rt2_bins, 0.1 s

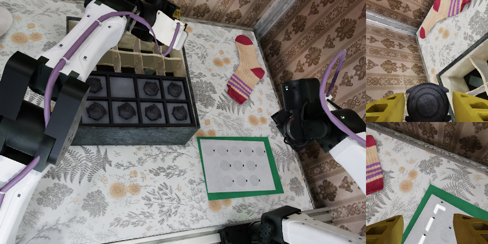R 243 -377 187, 35 -59 -72, -88 -47 -5, 44. L 505 -77 215, 30 -84 -45, -54 23 -81, 40. Camera 2 197 723, 39 -41 -82, -18 -91 38

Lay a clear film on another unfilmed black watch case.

0 128 125 119 128 128 118 131 122 135 124 132 141 132 183
